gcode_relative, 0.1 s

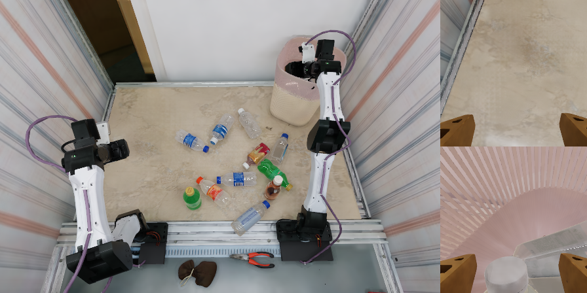R 636 -322 221, 71 28 -64, 25 -96 -14, 61. L 230 377 237, 54 17 -83, 30 -95 0, 63. Camera -166 0 962, 49 0 -87, -1 -100 -1

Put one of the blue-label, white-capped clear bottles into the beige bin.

T1 G91 G1 X-0.2 Y-0.5 Z2.0 A-0.1 B-0.1 C0.0 S62.0
T2 G91 G1 X0.0 Y0.0 Z0.0 A0.0 B0.0 C0.0 S64.2
